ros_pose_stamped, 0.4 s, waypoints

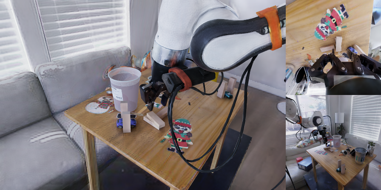R 582 145 87, 19 -8 -98, 40 92 1, 50. Camera 332 591 434, 48 -70 -52, -82 -57 1
pose: {position: {x: 0.5818, y: 0.1448, z: 0.0867}, orientation: {x: 0.202, y: 0.974, z: -0.018, w: 0.101}}
gripper: {position: 0.0505}

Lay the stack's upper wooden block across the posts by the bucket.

pose: {position: {x: 0.5834, y: 0.1435, z: 0.0378}, orientation: {x: 0.206, y: 0.973, z: -0.021, w: 0.098}}
gripper: {position: 0.0507}
